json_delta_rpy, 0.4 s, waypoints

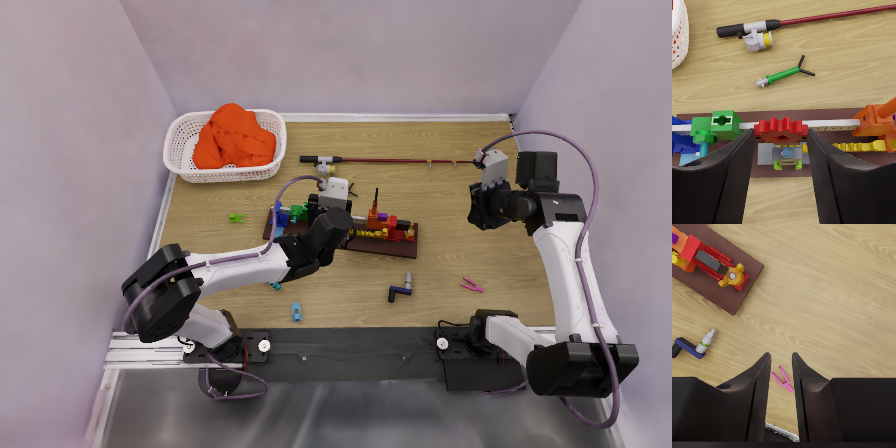R 248 -280 210, 58 27 -77, 42 -91 0, 18. L 295 50 159, 93 -15 -32, -17 -98 -4, 45. Camera -183 49 938, 49 -1 -87, -1 -100 1

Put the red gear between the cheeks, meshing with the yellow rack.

{"right": {"position": {"x": 0.0, "y": 0.0, "z": 0.1}, "rotation": {"roll": 0.0, "pitch": -0.1, "yaw": 0.0}}, "left": {"position": {"x": 1.5, "y": -2.7, "z": -8.5}, "rotation": {"roll": -3.2, "pitch": -3.2, "yaw": 1.9}, "grip": 0.00}}
